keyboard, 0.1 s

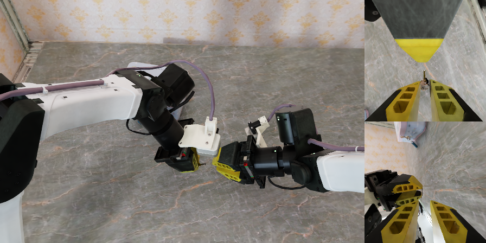R 70 614 365, -86 47 22, 45 88 -14, 18. L 16 624 377, 50 85 -15, -27 -1 -96, 14. Camera 697, -1 78 62, 100 2 0

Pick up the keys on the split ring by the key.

R> a3 r1 x5 L> x3
